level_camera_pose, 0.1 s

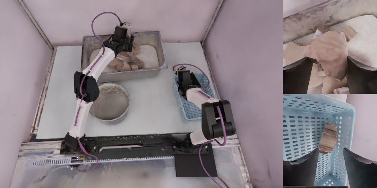R 330 872 505, 47 62 63, 70 -70 16, 53. L -100 792 757, 13 57 81, 97 8 -21, 64. Camera 966, 1 89 46, 100 -1 0
R582718376547562563570430516053 L475698439513557581597508479064

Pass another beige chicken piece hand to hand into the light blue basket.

R582705376547563562572432514057 L478697436522557579595505470053
